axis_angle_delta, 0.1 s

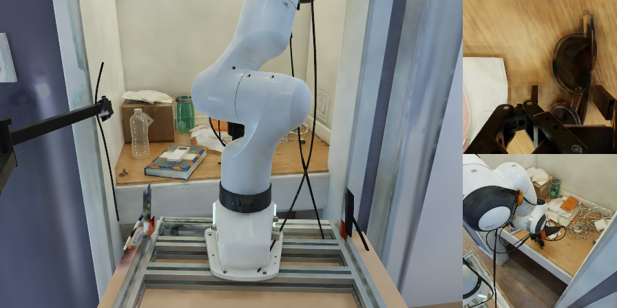R 481 22 11, 0 0 -100, -97 25 0, 66. Camera -694 19 506, 93 2 -36, 2 -100 0

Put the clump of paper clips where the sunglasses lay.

position: -0.1 0.0 0.3; rotation: 0.17 0.97 -0.16 0.2
